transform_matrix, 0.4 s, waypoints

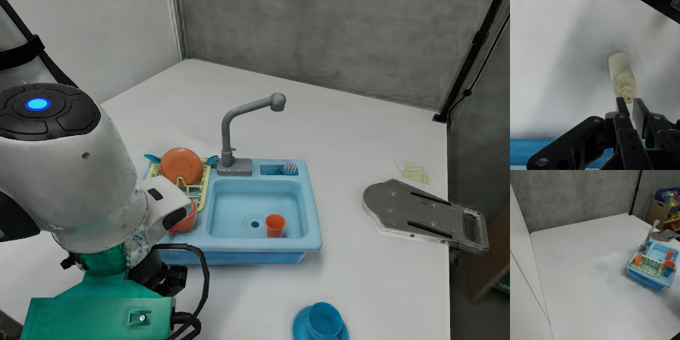R 354 -127 118, 8 4 -100, -43 90 0, 14. Camera 211 -355 566, 70 31 -64, 42 -91 2
matrix: -0.898 -0.431 0.083 0.354 -0.429 0.902 0.038 -0.127 -0.091 -0.001 -0.996 0.118; gripper: 0.014

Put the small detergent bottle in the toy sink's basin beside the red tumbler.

matrix: -0.811 -0.577 0.093 0.347 -0.574 0.817 0.062 -0.130 -0.112 -0.003 -0.994 0.120; gripper: 0.074
